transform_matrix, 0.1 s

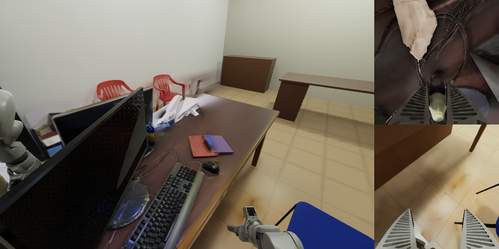R 448 -245 -173, 52 -3 -85, -1 -100 3, 119. L 505 649 61, 23 7 -97, -28 96 0, 41. Base. Camera 46 27 670, 86 0 -50, 0 -100 0
right matrix: 0.854 -0.005 0.521 0.448 0.010 -1.000 -0.027 -0.245 0.521 0.028 -0.853 -0.173; gripper: 0.119
left matrix: -0.931 -0.282 0.232 0.505 -0.274 0.959 0.069 0.649 -0.242 0.001 -0.970 0.061; gripper: 0.041
base: 0.000 0.000 0.000

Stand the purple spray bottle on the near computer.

left matrix: -0.930 -0.282 0.235 0.506 -0.273 0.959 0.069 0.649 -0.245 0.000 -0.969 0.067; gripper: 0.035
